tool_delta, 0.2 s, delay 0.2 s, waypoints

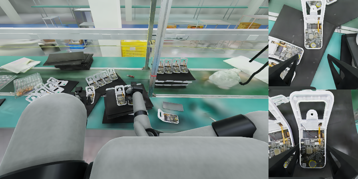R -13 604 484, -9 88 46, 100 8 3, 73. L -394 624 455, -1 86 52, 99 -7 14, 88. Base. Camera 702, 0 72 70, 100 0 0

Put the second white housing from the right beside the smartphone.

R509503482500500500489 L501500500500499500502 B501499500
